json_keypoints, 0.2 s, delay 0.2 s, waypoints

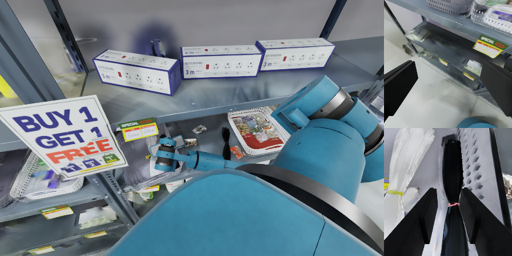R 498 -377 57, 48 -32 -82, -43 -90 10, 25. L 487 300 117, 78 0 -62, 0 -100 0, 72. Base. Head -49 46. Camera 40 -44 772, 46 -52 -72, -75 -66 0
{"right": {"points": [440.6, -338.6, 155.6, 507.3, -356.5, 54.9, 487.9, -397.2, 59.5]}, "left": {"points": [392.8, 300.3, 191.8, 486.5, 253.9, 117.1, 486.9, 345.9, 117.3]}, "base": [0.0, 0.0, 0.000], "head": [-0.854, 0.798]}

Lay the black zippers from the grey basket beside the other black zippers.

{"right": {"points": [442.0, -338.6, 152.8, 507.5, -357.2, 51.4, 488.3, -398.3, 56.8]}, "left": {"points": [393.4, 300.0, 192.1, 487.3, 253.6, 117.6, 487.7, 345.6, 117.6]}, "base": [-0.2, 0.0, 0.000], "head": [-0.849, 0.798]}
